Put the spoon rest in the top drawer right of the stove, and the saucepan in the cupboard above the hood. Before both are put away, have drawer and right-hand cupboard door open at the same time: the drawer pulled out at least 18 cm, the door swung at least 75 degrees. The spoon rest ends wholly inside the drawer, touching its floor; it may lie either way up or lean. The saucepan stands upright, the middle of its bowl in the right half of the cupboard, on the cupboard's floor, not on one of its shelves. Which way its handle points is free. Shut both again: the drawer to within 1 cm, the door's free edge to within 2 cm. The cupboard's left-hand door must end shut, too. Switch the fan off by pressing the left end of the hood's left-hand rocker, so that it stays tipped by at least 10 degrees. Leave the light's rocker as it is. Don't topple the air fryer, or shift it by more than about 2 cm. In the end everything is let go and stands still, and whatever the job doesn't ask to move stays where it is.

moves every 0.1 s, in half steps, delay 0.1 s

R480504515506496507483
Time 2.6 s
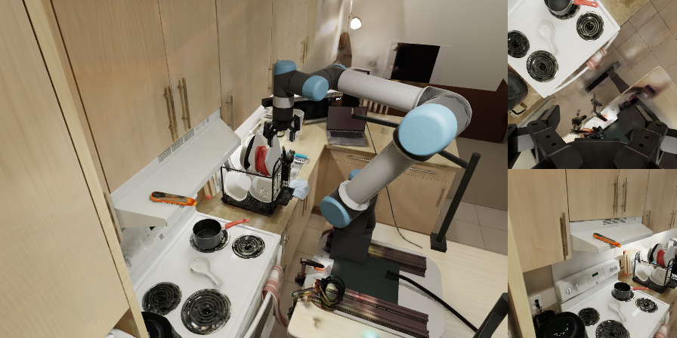C534 R525653522500600501590499544085

R460508530509494513483
R426514556520488524466
R398522574526484534466
R371526593534478542460
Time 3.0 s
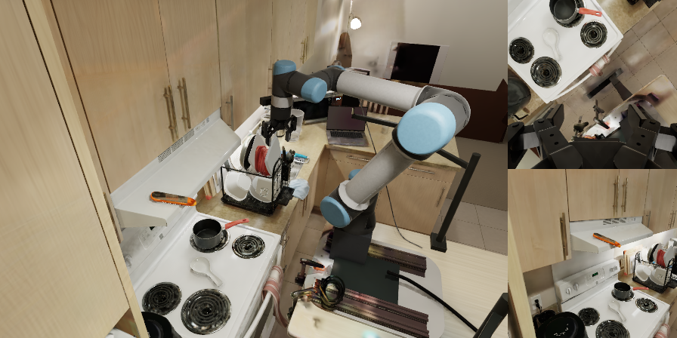C534 R521654526495600506589502546072

R355528605538474546466
R349528609542470548460
R349526609544468549466
R353524604546468548460
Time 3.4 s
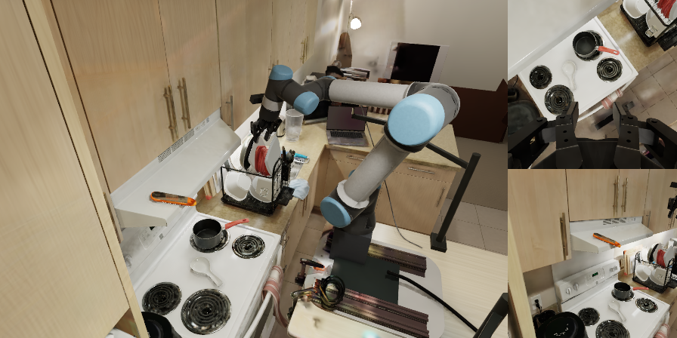C534 R502657541472594521582511557035

R359524600546468548465
R365522597547470546475
R371520593548470544482
R380520588551472543492
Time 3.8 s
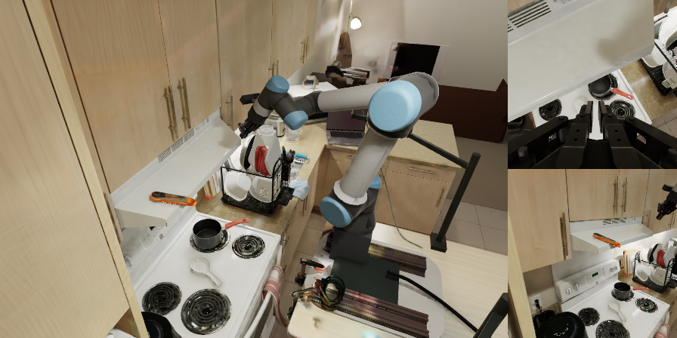C534 R486658552453582532572514568005

R385518583551472541500
R388518581552472539500
R389518579554474540500
R391520573550476536499
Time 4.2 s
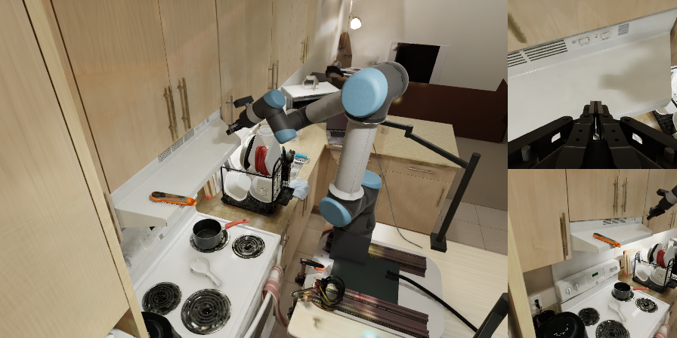C534 R471659563436564542561510579001

R393524570547480532499
R393526561534486522499
R394530554522490514499
R402528545512494508499
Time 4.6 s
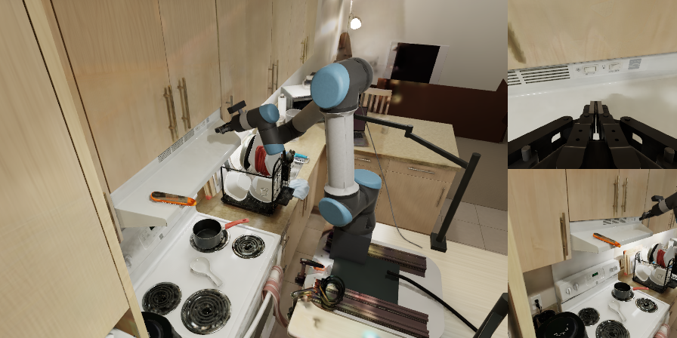C534 R458662572424546547553502585001

R410528538505496503499
R436522525
R458516516
R477510507
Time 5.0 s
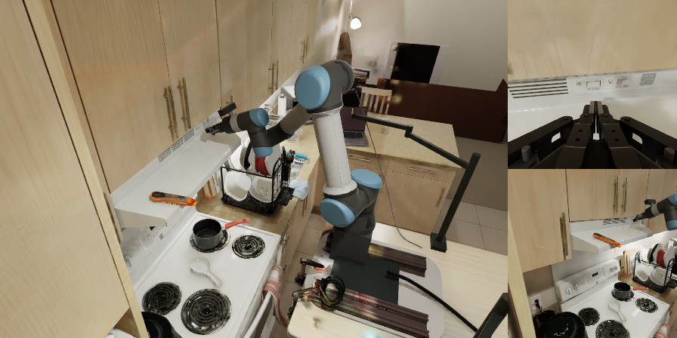C534 R447664577422542547551500586001

R488508501
R496506498
R501504498
R503502497
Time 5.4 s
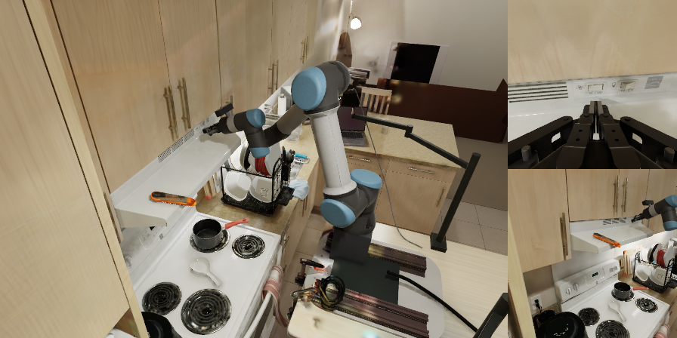C534 R445665577422542547551500586001

R505500498
R505500498
R505500498
R504498500
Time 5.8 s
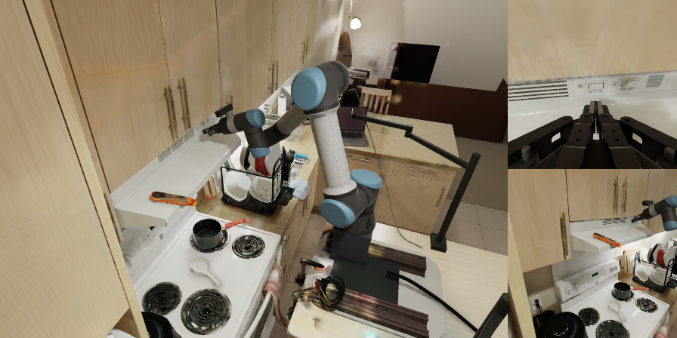C534 R445666577422543546551500586001

R502496501
R502496501
R500496500
hold
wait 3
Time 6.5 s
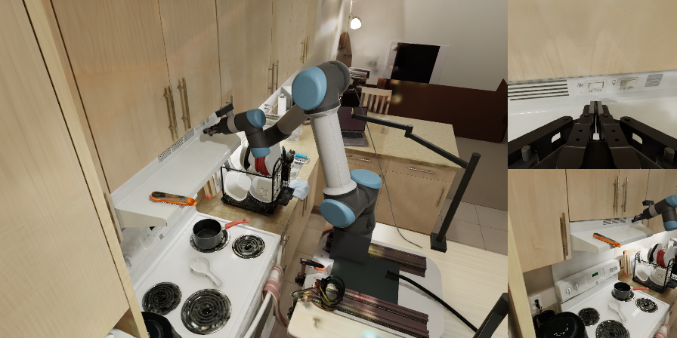C534 R445665577422542546551500586001

R497498501
R497498503
R496498505
R493496506
R493498506
R493498506
R493500506
R493502506
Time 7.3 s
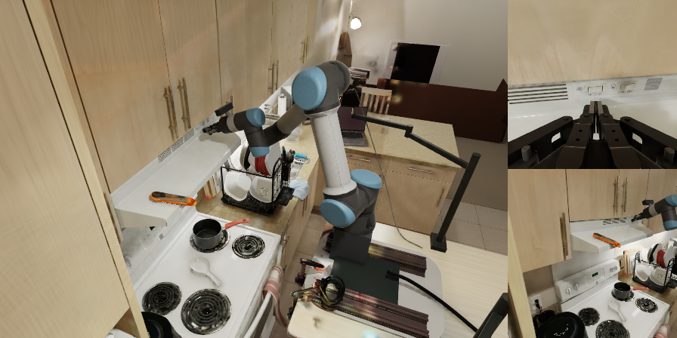C534 R445664578422542547551500586001

R493502506
R493502506
R493504506
R491504505
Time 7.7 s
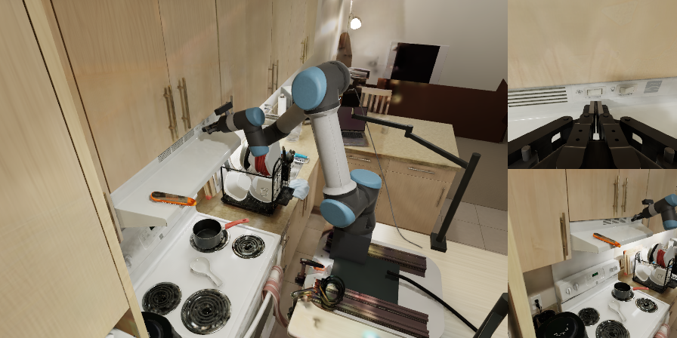C534 R444664578422542547551500586001

R491506505
R489506504
R489506504
R489508504
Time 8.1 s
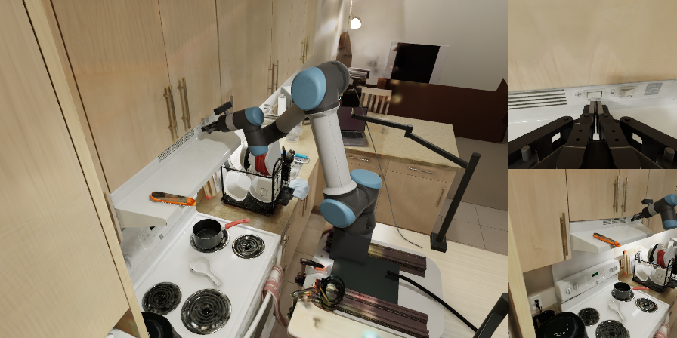C534 R443663579422542547551500586001

R489508504
R489508504
R492508503
R492506503
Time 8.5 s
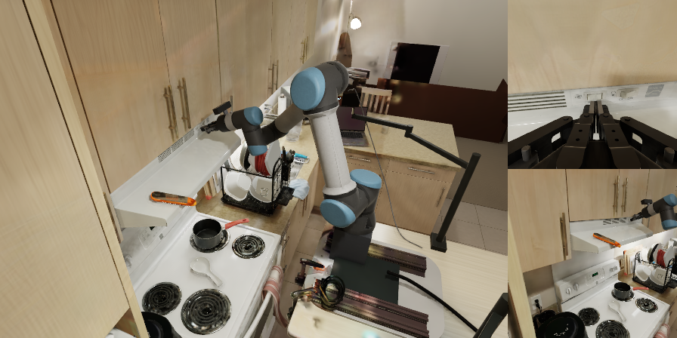C534 R442663579422542547551500586001

R492506503
R490508502
R490508502
R490508502
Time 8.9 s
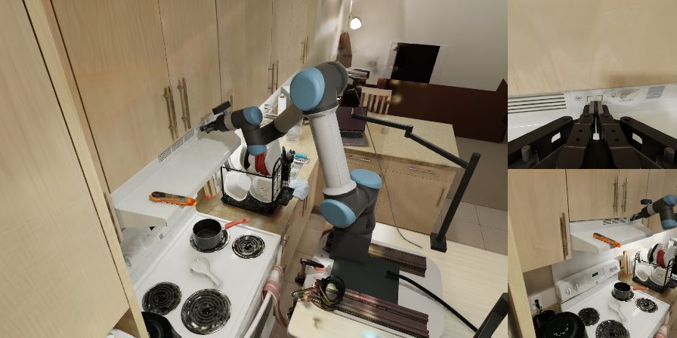C534 R442663580422542547551500586001

R490508502
R490508502
R490508502
R492508503
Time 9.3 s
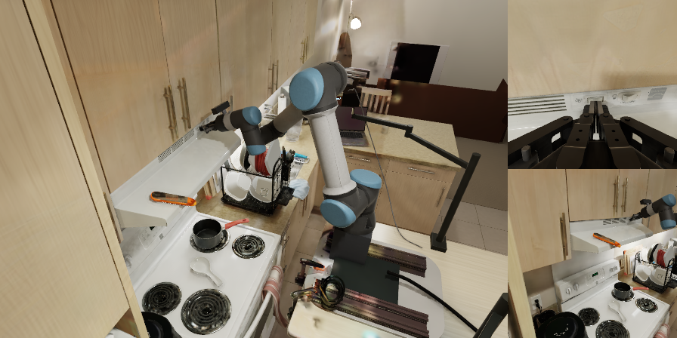C534 R441663580422542547551500586001

R492508503
R493506501
R493506501
R500500500
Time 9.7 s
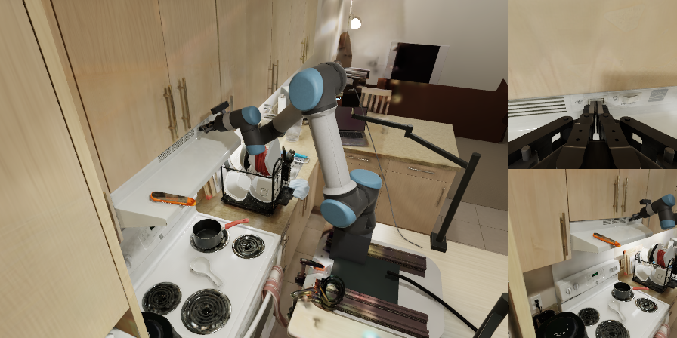C534 R440664580422542547551500586001

hold
R503500499
hold
R508498497
R516498494
R529490485
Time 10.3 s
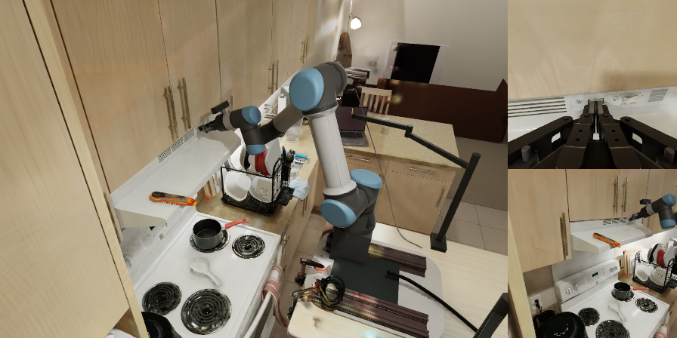C534 R441663580422542547551500586001

R542480475
R537480477
R528486482
R518492490
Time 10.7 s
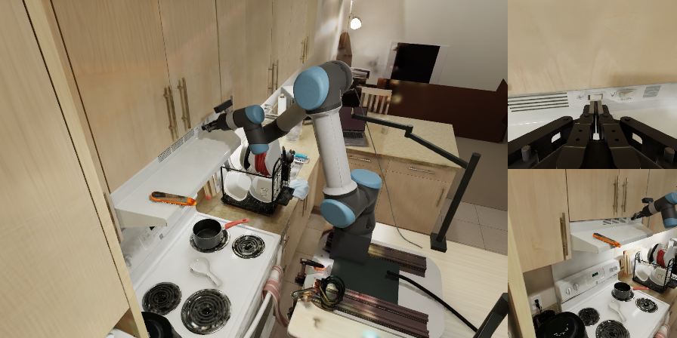C534 R444661578422542547551500586001

R509498495
R505500498
R503502499
hold
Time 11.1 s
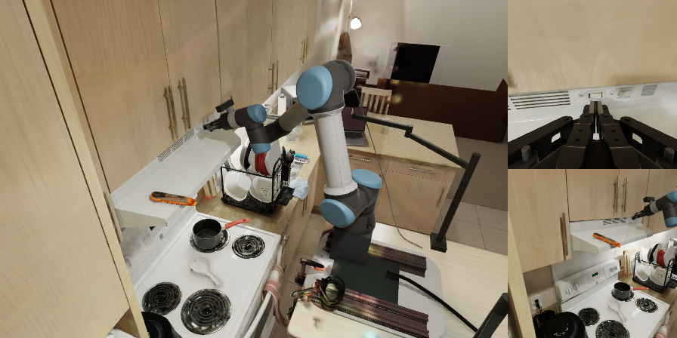C534 R446660577422542547551500586001

hold
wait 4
R499486482498506499524
R498470466495512496524
R500442434493522492524
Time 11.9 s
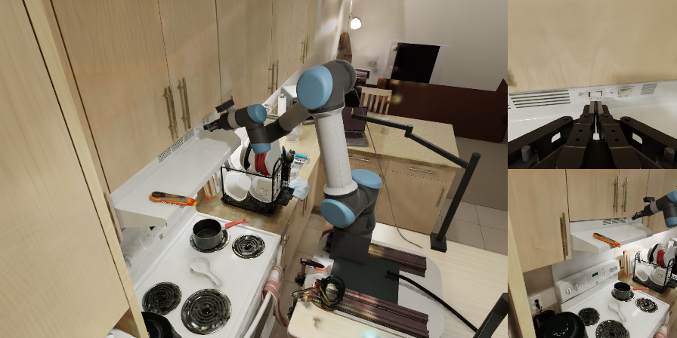C534 R446660576423543547552500586001

R499418407491530487524
R501392379490536484515
R502374358489540482500
R493364352490540484500
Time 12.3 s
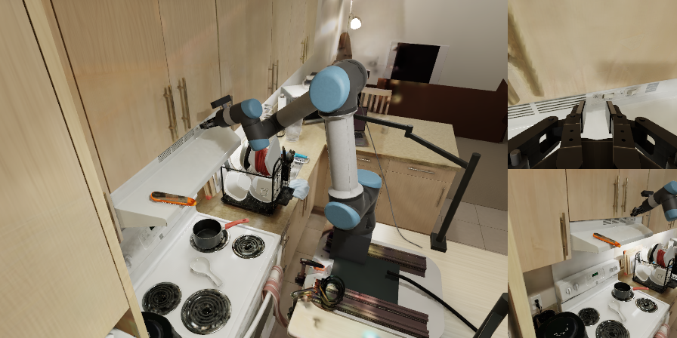C534 R446652567431549553561500579025

R483358349489540486500
R466370377492534490500
R451384405494528495500
R446416455496520498500
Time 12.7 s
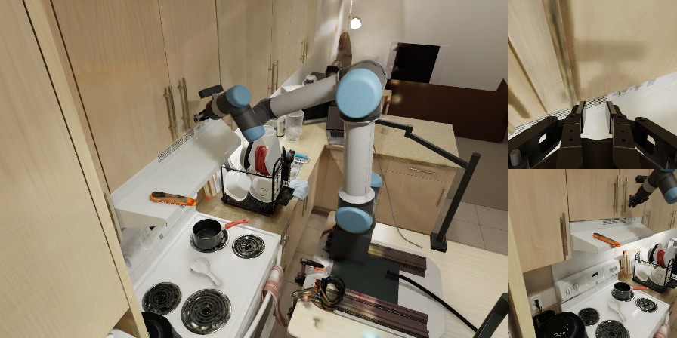C534 R444637550443556561573500568025

R443442496498512499500
R444468525500506500500
R446484541
R460494534
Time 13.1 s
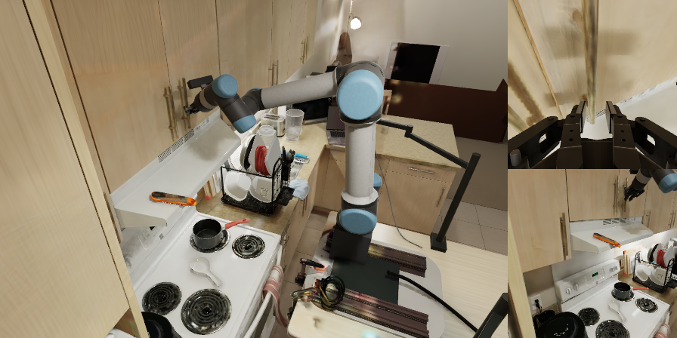C534 R438629547448557564577500564025

R472498527
R484500517
R490500508
R493502506
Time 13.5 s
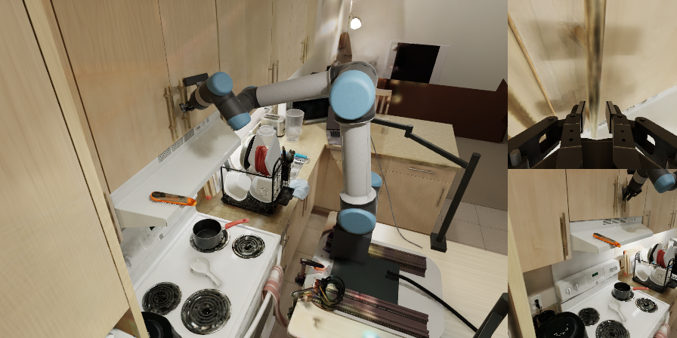C534 R434628551448557564577500563025

R495502502
R495502502
hold
hold
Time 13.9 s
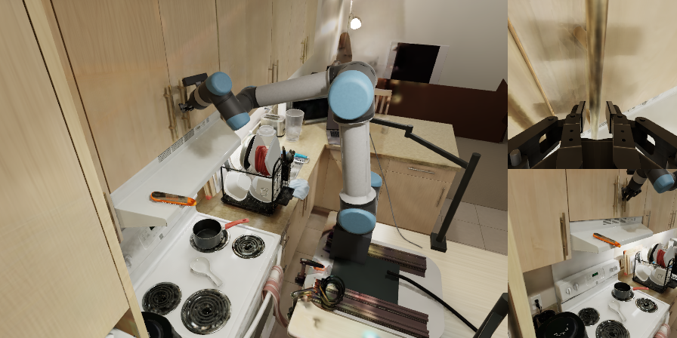C534 R433628551448557564577500563025

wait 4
R507498503
R512496508
R517496506498504499500
R521496503498506499500
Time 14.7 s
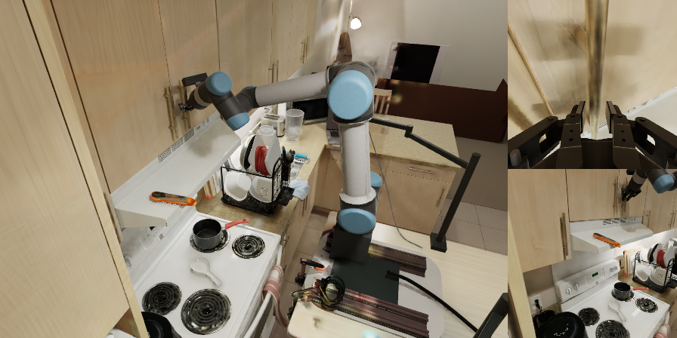C534 R433628552448557564577500563025

R530498496498512499500
R542498491500518500500
R560498484500524500500
R577498480500528500500
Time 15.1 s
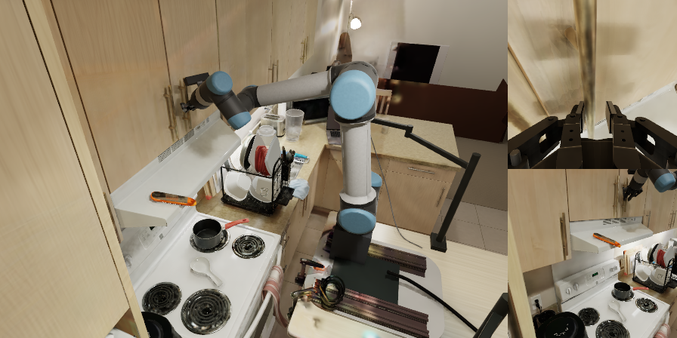C534 R436628551451557566580500560025

R599498477500528500500
R616498476500526500500
R637500479500512500500
R653500482502498501500
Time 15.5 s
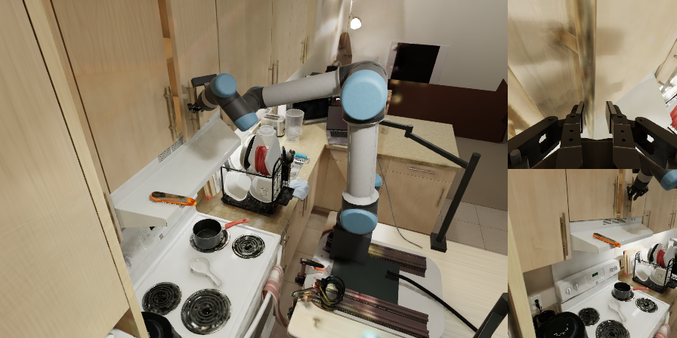C534 R446628549458557570586500551025

R669500492502478501500
R677500502502464501500
R680500515502452501500
R682500524502446501500
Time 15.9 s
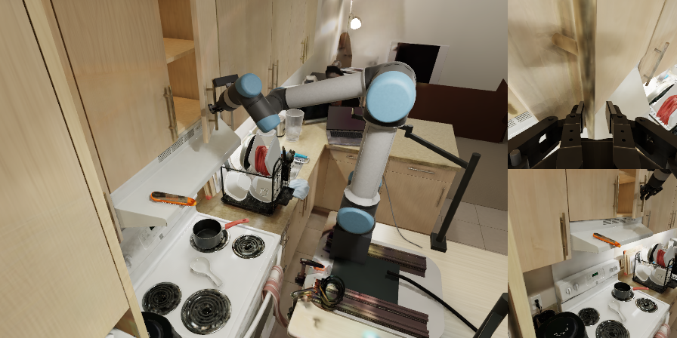C534 R468628548452558566581500558025

R676500535502442501500
R671500544502442501500
R662500550502442501500
R652500557502444501500
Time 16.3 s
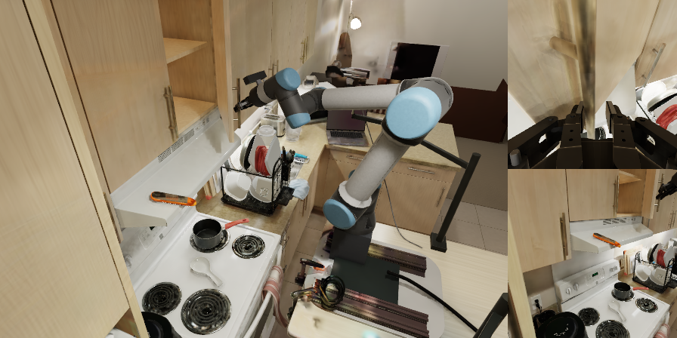C534 R487628553440558555567500574025

R644500564501444503500
R638498572503446503500
R632496581502446505500
R626494589502448505500
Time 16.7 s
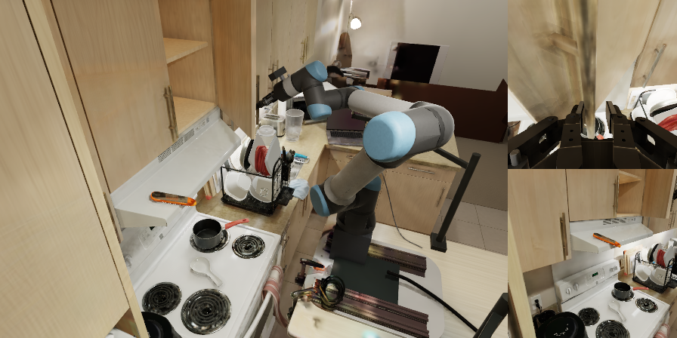C534 R505629561429559538547500588025

R620492597502448505500
R615490604502448505500
R609490612502448505500
R604492618502448505500
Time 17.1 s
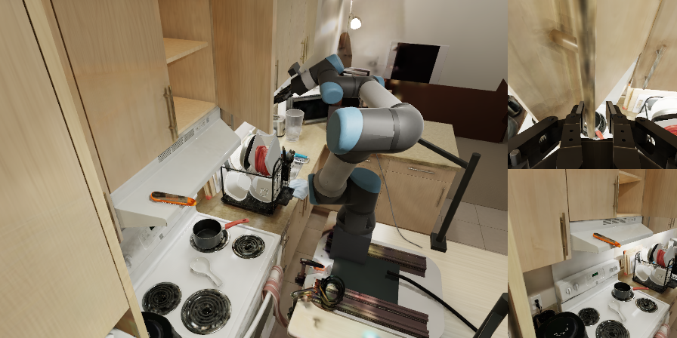C534 R521629574421559519524500597025

R593492620500450504500
R584494618500452504500
R571496610501456503500
R561498603501460503500
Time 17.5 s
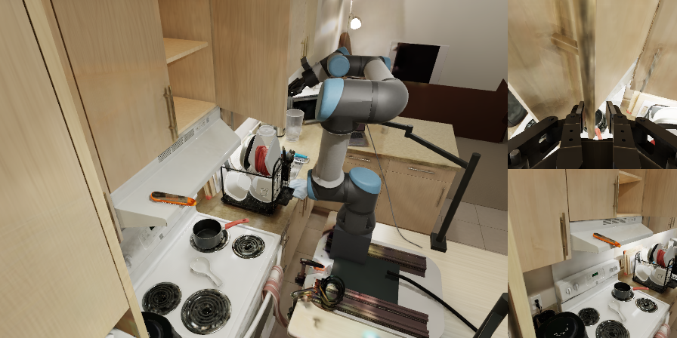C534 R531628587418558504505500600025

R547500585502468501500
R535500571500474500500
R525500551500480500500
R516500536500486500500
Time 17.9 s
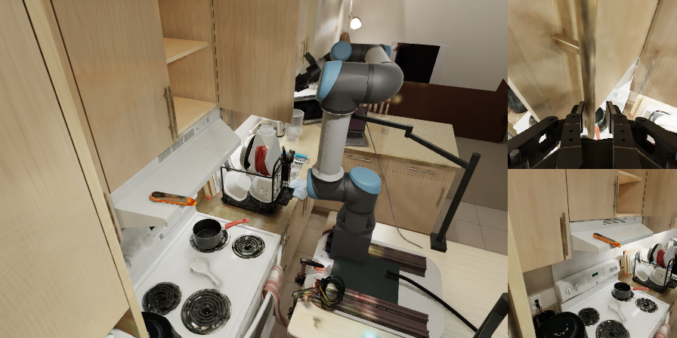C534 R537628598418557493491500600025

R510500522500492500500
R506500511
R504500506
hold
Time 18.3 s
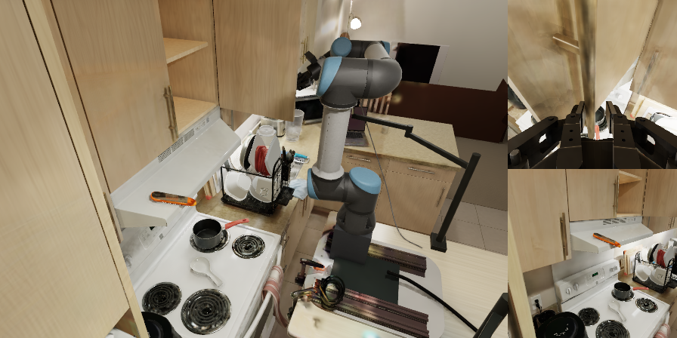C534 R538628601419557489486500599025

hold
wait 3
R525502498
R550502501
R579522490510492492500
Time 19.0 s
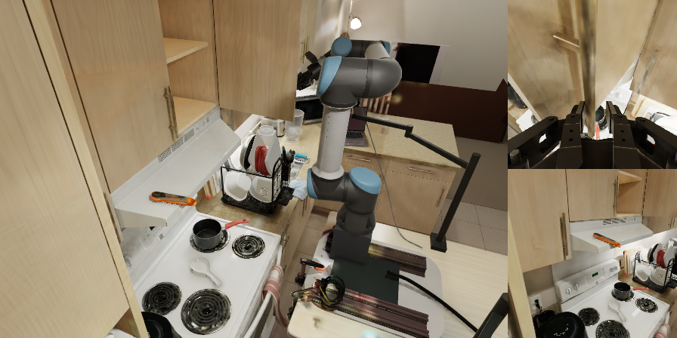C534 R540628602419557489486500599025

R601542482519486482500
R593586461536472464500
R581624445552460449500
R563660430560448437500
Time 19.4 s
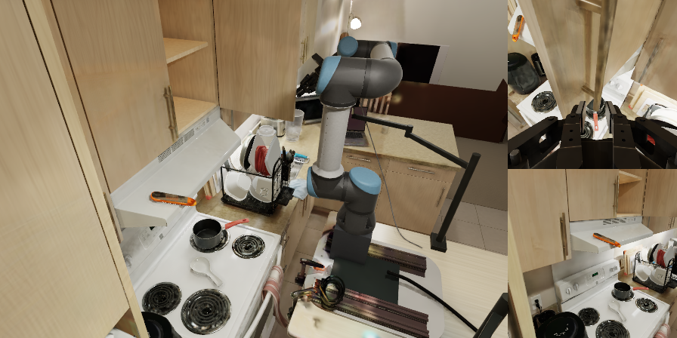C534 R551635599425566489478492597025

R551682422564442428500
R541698420560444426500
R537706420556448427500
R529714427548458430500
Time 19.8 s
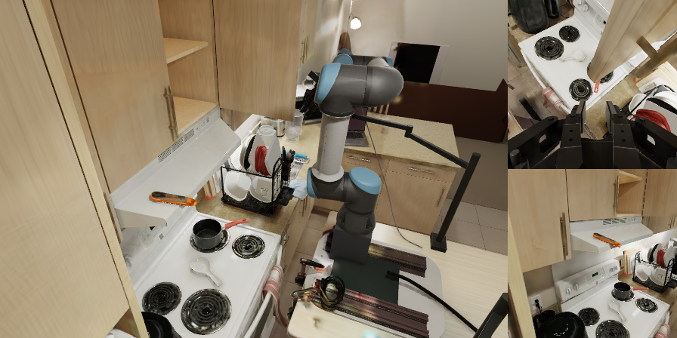C534 R557654591447584493455479587025

R522718433540468432500
R505720441532486435500
R493720448527500437500
R478716457524516443500
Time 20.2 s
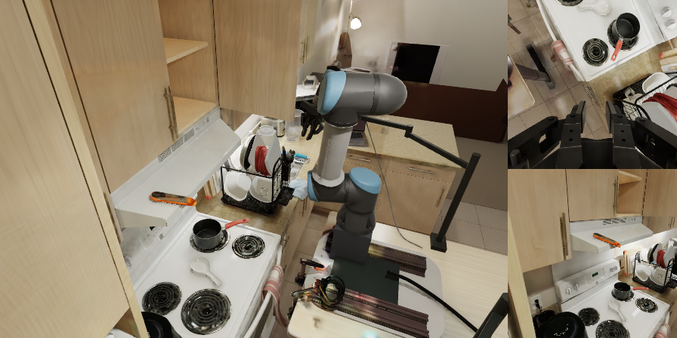C534 R560684583477597504437482575025

R467714463522528446500
R457714469523540451500
R450714475524550454500
R444716483525556454500
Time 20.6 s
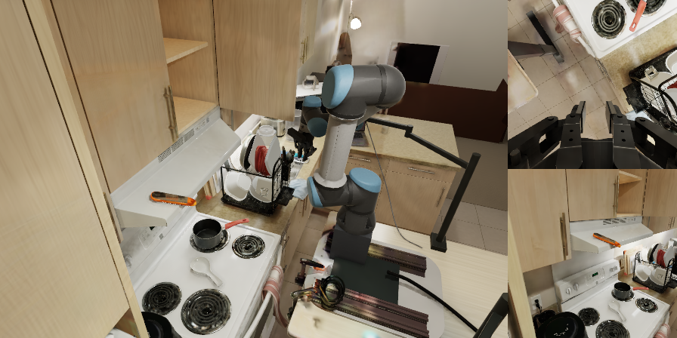C534 R556707580498599513441488580025

R442718491526560457500
R440718497532560460500
R439720503537558462500
R439722507544556467500
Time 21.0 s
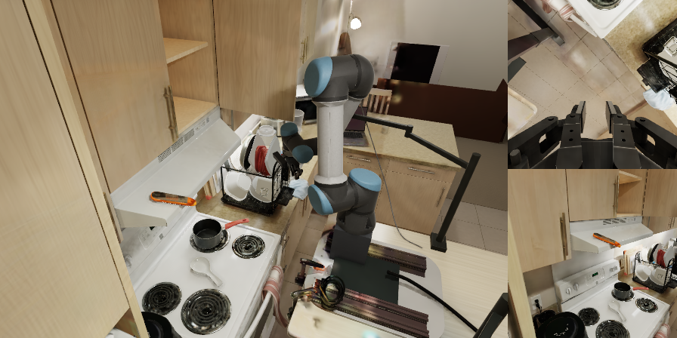C534 R550733579521596521460489591025

R440722510551552471500
R444724512560548475500
R448724512566544480500
R457726513572542487500
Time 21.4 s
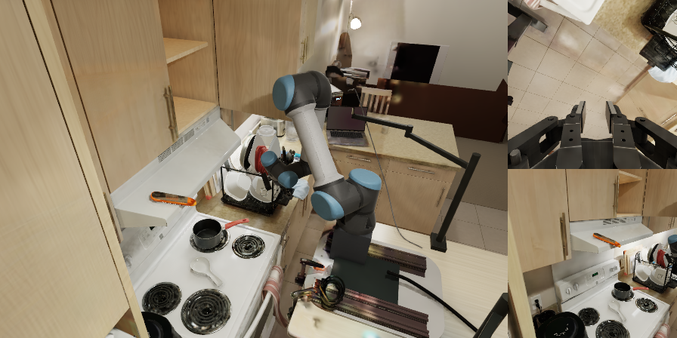C534 R543759582540586532479474594025

R465726515574538492500
R481726522569538503500
R495724531564540514500
R515720549547546528500
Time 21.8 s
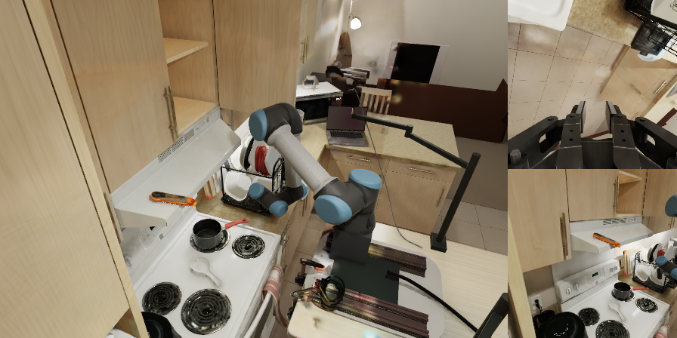C534 R538786585550572548493448585025

R531714563532550541500
R546706581510558555500
R558698595494562566500
R562684604477566575500
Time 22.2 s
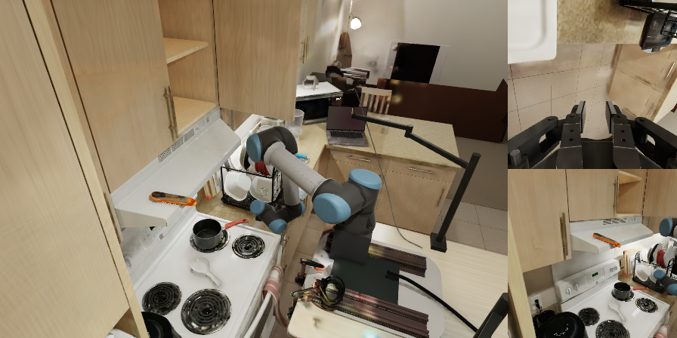C534 R541812592549572548519437575025

R563674606466568583500
R560662600460568587500
R555652591454566591500
R547642579453564593500
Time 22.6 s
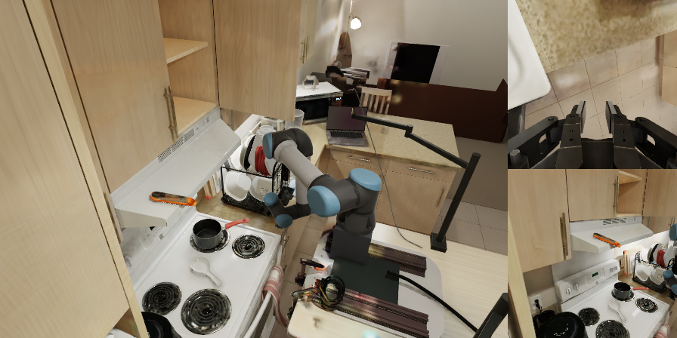C534 R549834605532591526557459571025

R543634568451564596500
R537624559451562596500
R531616552452562599500
R526606545454562600500
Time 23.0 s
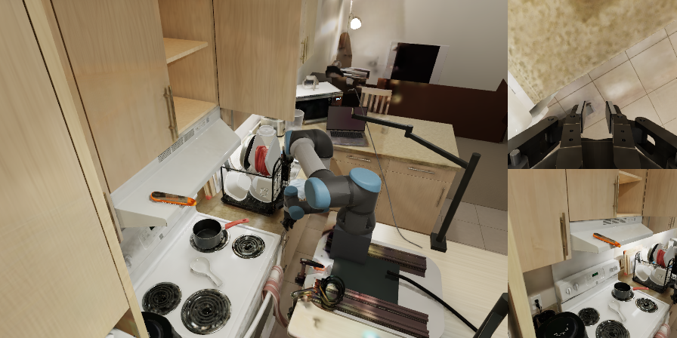C534 R554852614498600502583500556025

R522598543456562601500
R517588539460562601500
R515580540462562601500
R509572537466562603500
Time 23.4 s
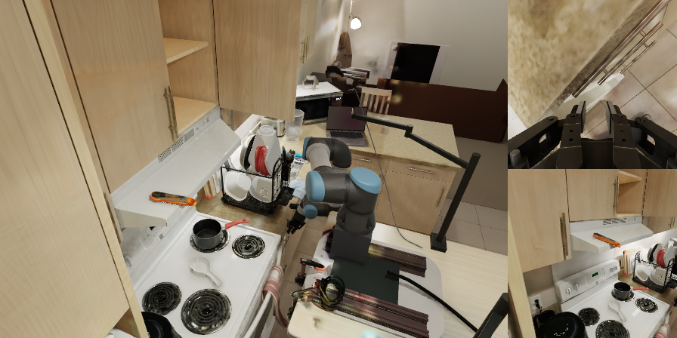C534 R557865619456589490584545530025

R507566536468564602500
R502554534472562595500
R498546532477558588500
R496534527482550573500
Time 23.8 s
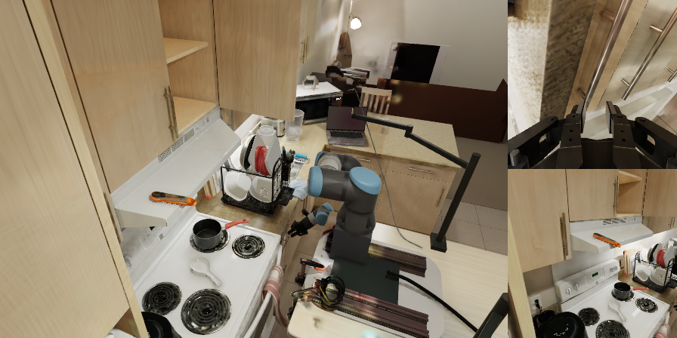C534 R558873623422562495562578502025

R496526522486540560500
R498516514491528540500
R498510508495518524500
R498504504496510514500
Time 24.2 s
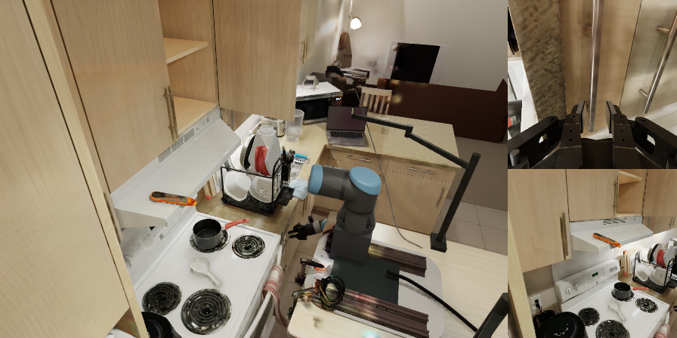C534 R557877626408540507539591488025

R497502501499504506500
hold
hold
hold
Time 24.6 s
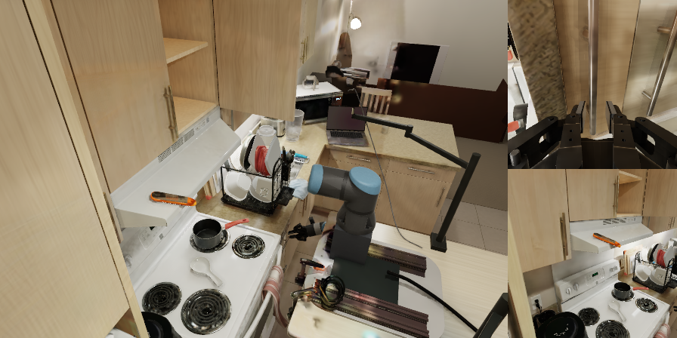C534 R557877627407536509535593486025

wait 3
R487504499
R475510497
R458516500
R446520502
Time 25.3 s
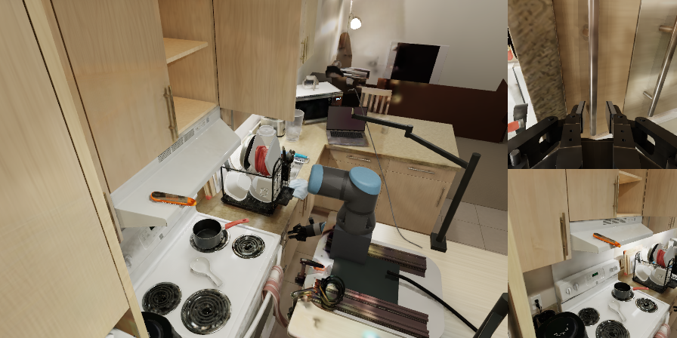C534 R556878627407536509534593486025

R446520504
R447520504
R456516504
R466514502
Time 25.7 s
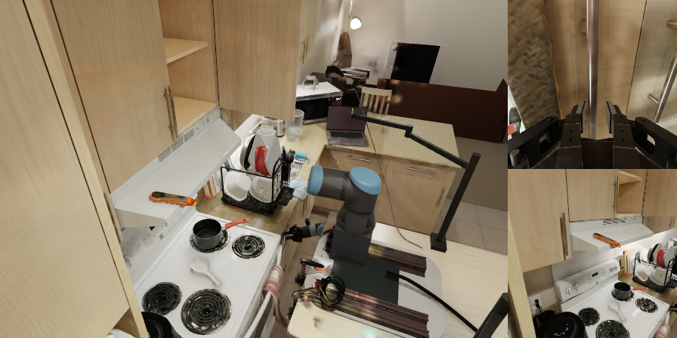C534 R549880627407536509534593486025

R482512501
R494508499498500499500
R510506493494500489500
R520502489491500481500
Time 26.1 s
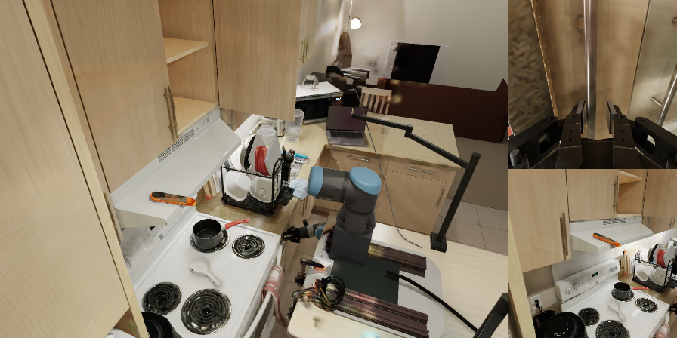C534 R547882627407536509535593486025

R538500484484500464500
R551500480480500449500
R572498472473500435500
R589498464468500426500
